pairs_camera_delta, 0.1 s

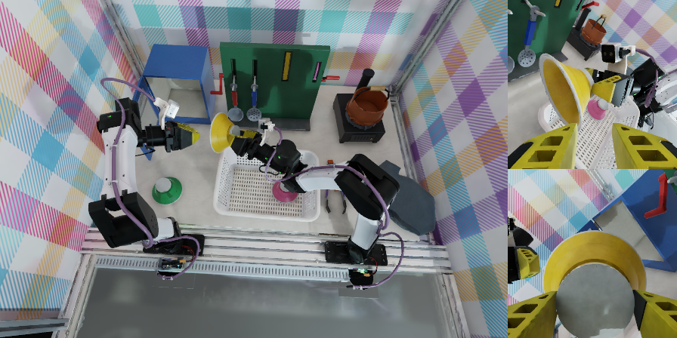R -55 -106 865, -83 -53 18, 39 -30 87, 62. L -172 -101 785, 90 -11 42, 43 40 -81, 28. Camera 944, 0 -46 -89

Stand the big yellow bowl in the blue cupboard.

R: position x=+6 y=-6 z=-21 rotation rx=+3.6 ry=-3.6 rz=+0.9 grip=-41 | L: grip=-1
